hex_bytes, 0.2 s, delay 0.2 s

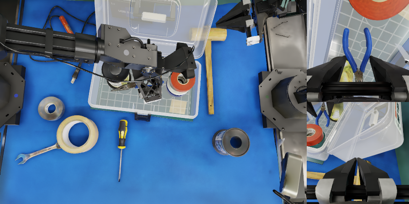R 218 535 332, -91 42 -7, -12 -9 99, 0. L 5 602 178, -2 100 6, 25 7 -97, 43. Camera 669, 5 98 19, 100 -5 0

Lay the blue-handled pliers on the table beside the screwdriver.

800800800800800800FEB7FF8058168097F87FCFFF
